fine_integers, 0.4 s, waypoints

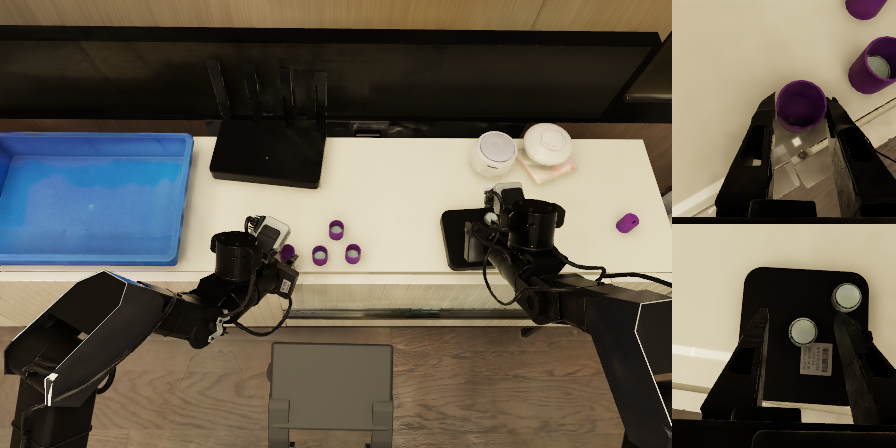R 537 -250 76, 74 12 -67, 14 -99 -1, 38. L 494 83 28, 68 -36 -64, -46 -89 1, 26. Camera 150 1 854, 44 0 -90, 3 -100 2
53717,-25047,7630,-27965,-1922,-12504,3752,49359,8256,2751,25913,-6314,12189,2614

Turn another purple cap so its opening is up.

53531,-25233,6673,-28122,-1967,-12428,3622,49351,8290,2699,25914,-6316,12190,1955
